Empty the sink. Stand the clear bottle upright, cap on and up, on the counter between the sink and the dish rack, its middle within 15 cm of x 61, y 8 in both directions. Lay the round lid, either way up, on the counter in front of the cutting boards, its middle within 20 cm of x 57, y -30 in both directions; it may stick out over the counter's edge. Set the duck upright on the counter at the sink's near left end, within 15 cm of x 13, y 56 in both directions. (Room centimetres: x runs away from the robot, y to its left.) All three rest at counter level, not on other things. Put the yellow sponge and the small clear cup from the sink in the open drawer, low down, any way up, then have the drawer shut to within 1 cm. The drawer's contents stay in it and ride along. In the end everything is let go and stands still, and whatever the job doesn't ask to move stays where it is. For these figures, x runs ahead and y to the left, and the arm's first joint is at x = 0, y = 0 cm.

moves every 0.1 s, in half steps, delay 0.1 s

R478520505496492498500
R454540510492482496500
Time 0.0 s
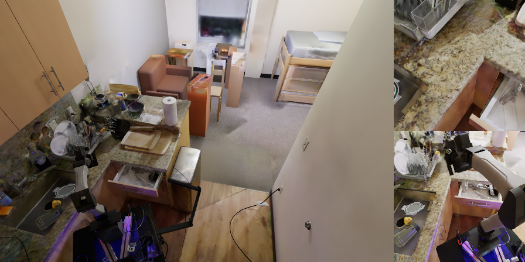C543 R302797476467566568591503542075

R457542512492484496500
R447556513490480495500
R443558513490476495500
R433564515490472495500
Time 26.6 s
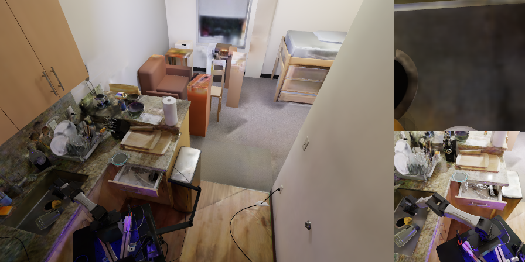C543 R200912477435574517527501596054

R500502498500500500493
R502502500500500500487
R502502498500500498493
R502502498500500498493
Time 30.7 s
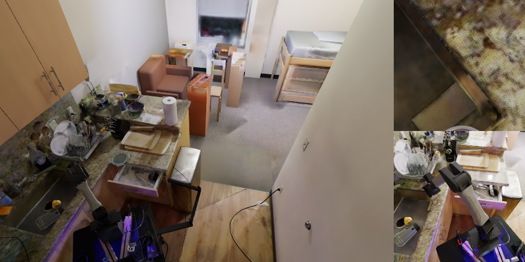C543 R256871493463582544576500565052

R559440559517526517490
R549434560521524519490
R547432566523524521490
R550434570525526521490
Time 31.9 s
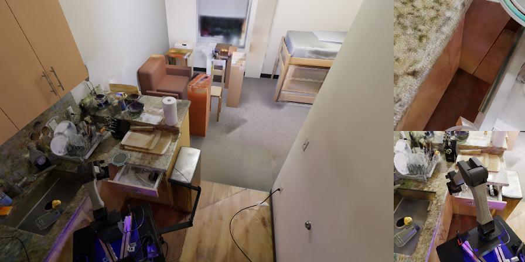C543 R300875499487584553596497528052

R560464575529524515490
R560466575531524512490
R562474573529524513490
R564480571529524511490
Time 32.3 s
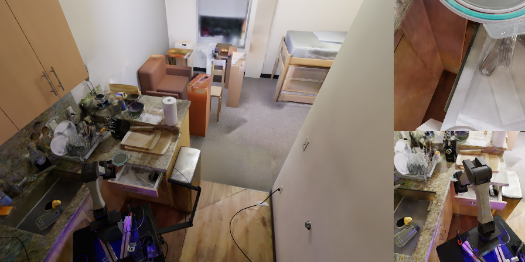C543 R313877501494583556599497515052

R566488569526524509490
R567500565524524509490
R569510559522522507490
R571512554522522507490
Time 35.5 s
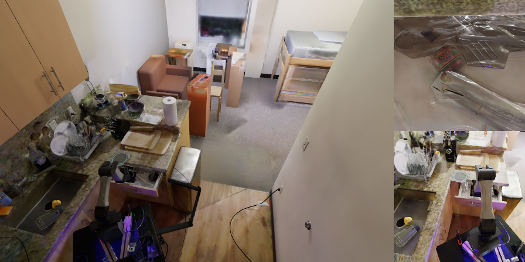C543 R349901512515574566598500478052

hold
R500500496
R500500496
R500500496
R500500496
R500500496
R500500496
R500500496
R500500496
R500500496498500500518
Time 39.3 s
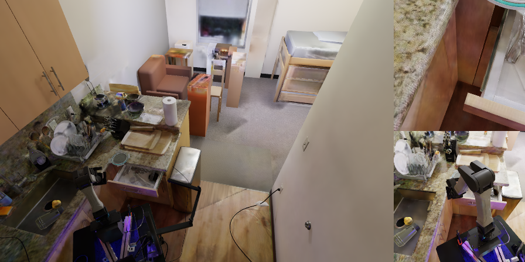C543 R296869484490575566599500516068

R426484464502494500500
R422480472504494502500
R419478474506494504500
R419478474506492504500
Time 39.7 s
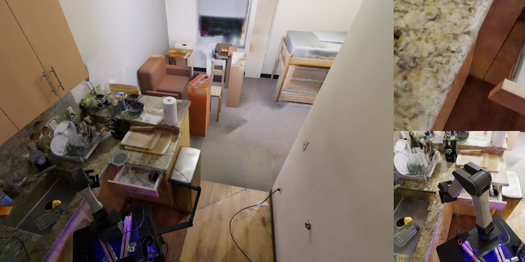C543 R284868476485576564597499524068

R416482472506492504500
R418488470506492502500
R418494468504494502500
R420502466504494500500
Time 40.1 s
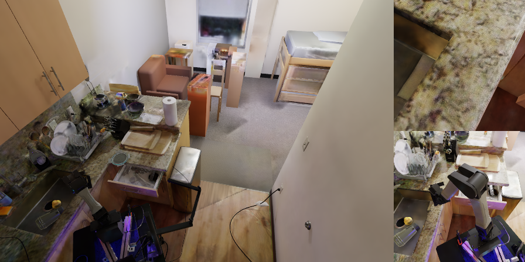C543 R270865470478574564594500533068

R424510464502494498500
R428514462502492496500
R428514462502492496500
R424516462502492498500
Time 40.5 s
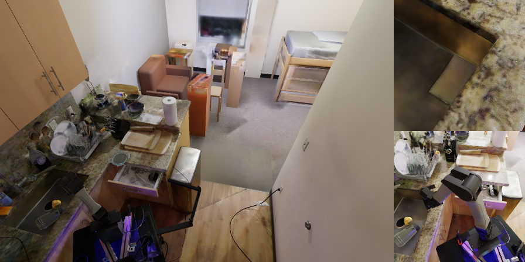C543 R257864463472573563591499541068

R424516460502492498500
R424518460502492498500
R426522460502492498500
R426528460502494500500
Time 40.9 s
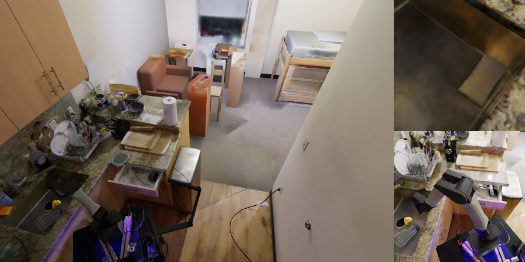C543 R244865457466572561587499549068

R426530460502494500500
R428538458502494500500
R426540460502492500500
R426544460502492500500
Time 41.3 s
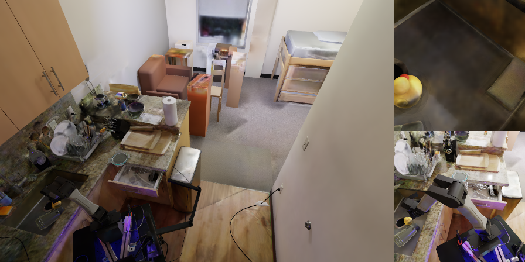C543 R231868449461571558583499556068

R428548464502492500500
R428552466502494500500
R430554468502494500500
R455544478
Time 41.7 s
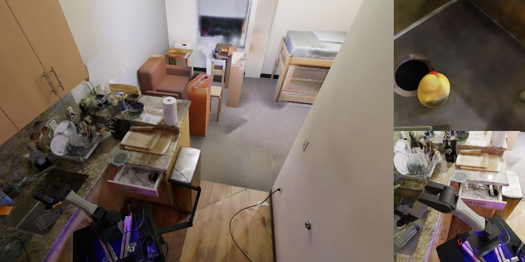C543 R219873443457571556579499562068

R463546488502498500500
R466546496
R460550500502500500500
R464548500
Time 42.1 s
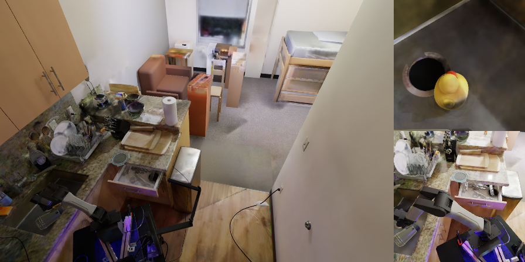C543 R212878441455570554577500564068

R474542499502498498500
R480538497
R486534497
R488534499
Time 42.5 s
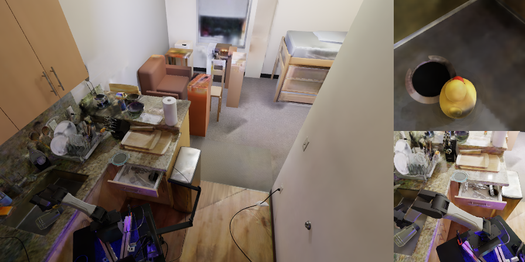C543 R207882442454570555577500564068

R492534502
R492536504
R492538502
R494534502
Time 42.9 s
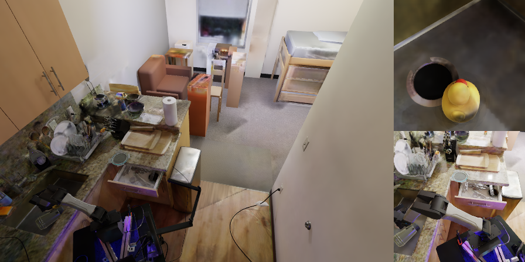C543 R206883442453570555576500565068

R498530500
R502526500
R502526498
R500524500
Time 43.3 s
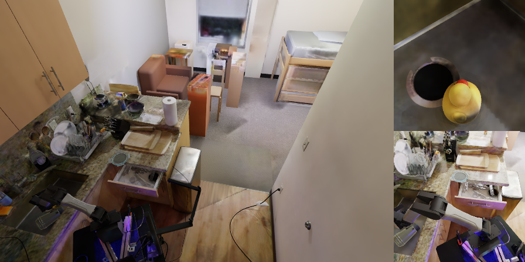C543 R205885442454570555576500565068

R502522498
R502514498
R500504500
hold
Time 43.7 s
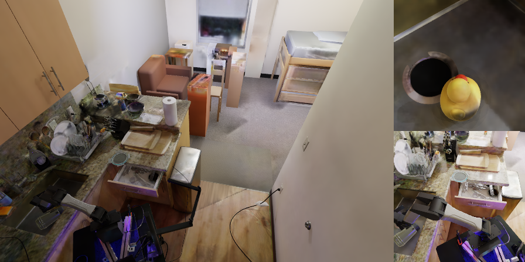C543 R206888442455571554576499565068

R496498500
R496498500
hold
hold
hold
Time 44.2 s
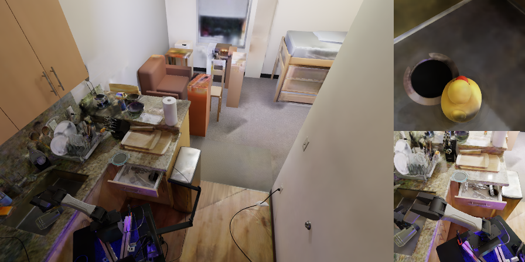C543 R205887442454570555576499565068

hold
R485522515500502500500
R469542530500506500500
R470548534500506500500
R480556543498508496500
R488554545498508494500
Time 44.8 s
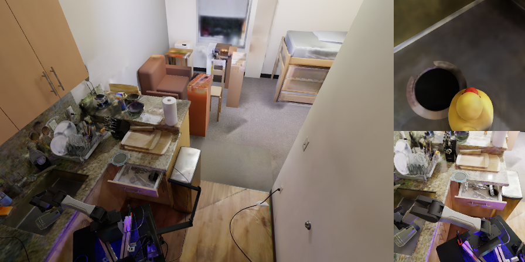C543 R199893446453569555577500564068

R482548543498506496500
R488542535498504496500
R497528520
R499524514
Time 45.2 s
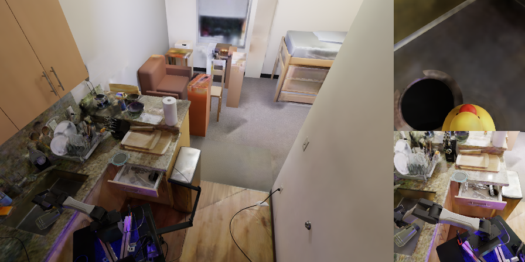C543 R195900452455569557579500561068

R499522512
R495520514
R501520514
R505520512
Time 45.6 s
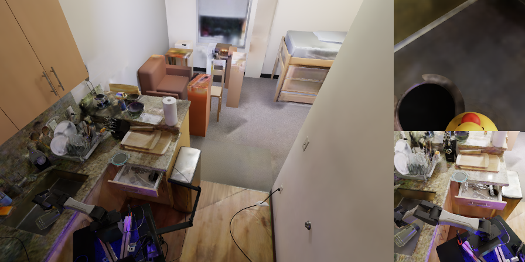C543 R192903454455569557579500561068

R507520512
R503520510
R503520510
R503516510
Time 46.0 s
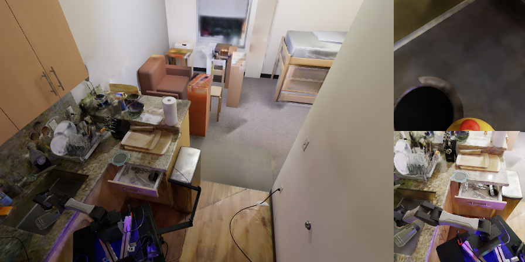C543 R191905456455569557579500561068

R508514506
R510512503
R510510501
R508510500
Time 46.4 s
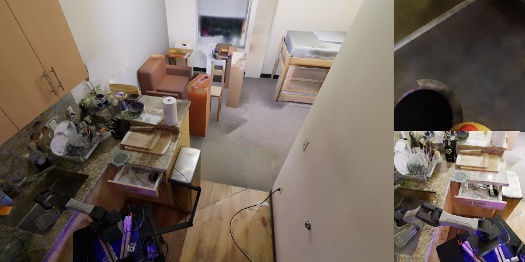C543 R191906457456569557579500561068

R508510500498500496493
R508508500498500496493
R506506500498500498487
R504504498498500500487
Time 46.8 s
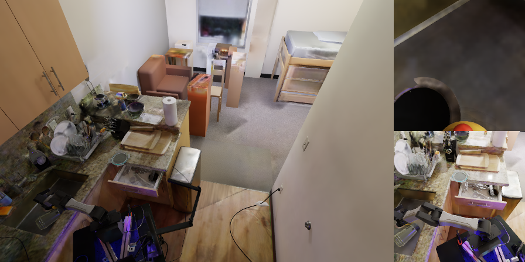C543 R192906457457570557579499561057

R500502498500500500487
R500502498500500500487
R500502498500500500493
R502504498500500500487
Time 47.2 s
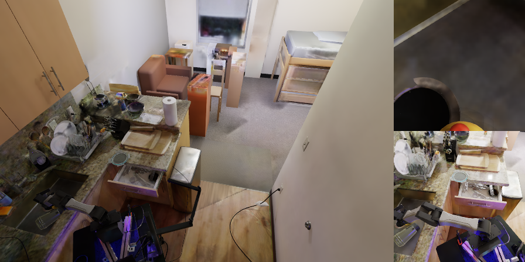C543 R192906458456569557579499561039

R506510494498500498487
R508510494498500498493
R512514491496500494487
R514514491496500494487
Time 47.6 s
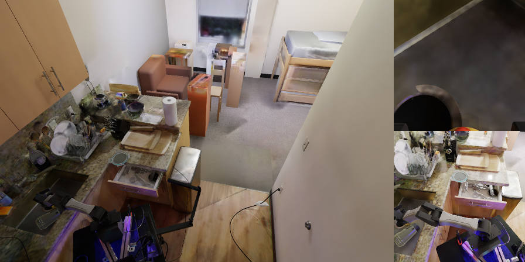C543 R190905458455568558579500561025

R514514491496500494487
R516514491496500492488
R516514493498500492493
R516514493498498492493
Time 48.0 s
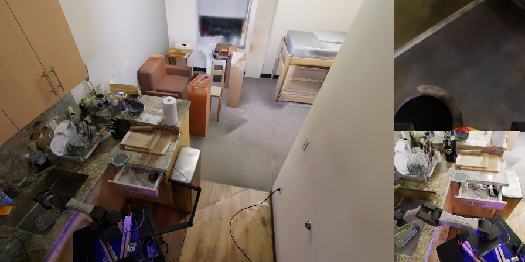C543 R190905458455568558579501561021

R516514493498498492493
R516514493498498492490
R514514493498498492490
R514512493498498492490
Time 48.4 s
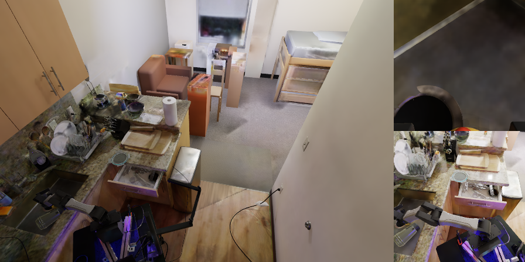C543 R190905458454567558579501561021

R512512495498500492490
R512512495498500494490
R512510495498500494490
R510510495
R510510495
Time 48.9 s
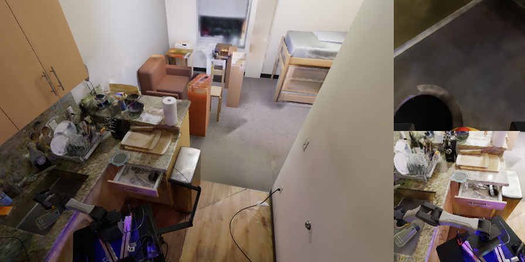C543 R190905458455568558579501561021

R510510497
R510510497
R508510498
R508510498
R508510498
R508510498
R508510498
R508510498
R508510498
R508510498
R500492502500500500490
R490472505500500502490
R480438493502498506490
R465404482505498510490
R458368458507496514490
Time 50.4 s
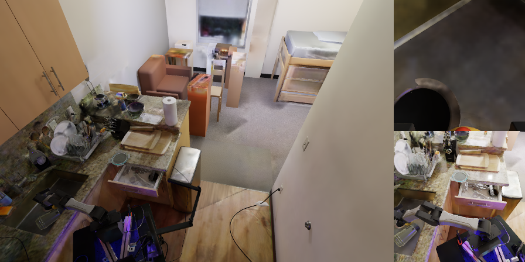C543 R193905456458572556579499561021

R444372471509498520490
R425374488512498531490
R399372517516502545490
R394372533517504551490
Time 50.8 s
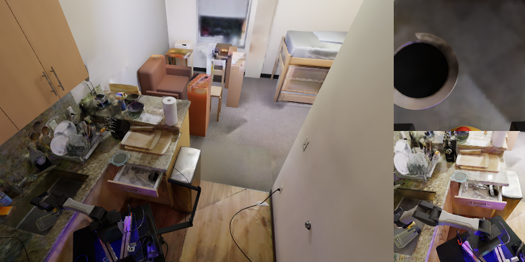C543 R201905446468580550575489565021

R392372540517506551490
R392372540517506551490
R392374540517506551490
R396380539517506551490
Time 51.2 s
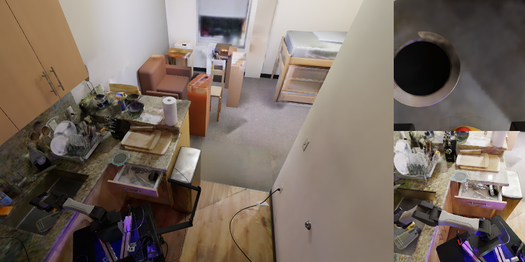C543 R200903446467580550575490565021

R404362503516502545490
R426370466514498535490
R450388432509494526490
R469424411505492516490
